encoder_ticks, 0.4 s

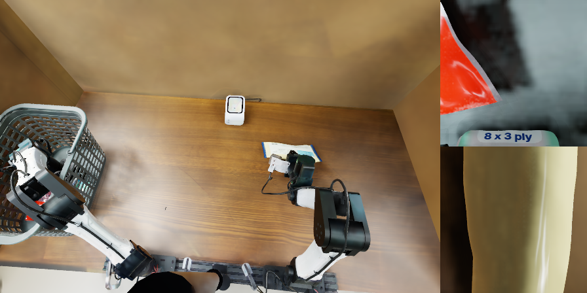R joints -1 107 37 41 1 -91, 451 -267 60, 87 -3 -49, 49 -1 87, 23. L joints 52 129 104 -65 0 -20, 265 595 49, 1 1 -100, 95 -32 0, 73. Camera 16 -3 900, 47 4 -88, 8 -100 0
2034,3268,2471,2514,2055,1011,23,2643,3513,3232,1312,2043,1821,73

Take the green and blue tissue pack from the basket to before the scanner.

2034,3268,2471,2514,2055,1011,0,2644,3515,3213,1311,2041,1822,73
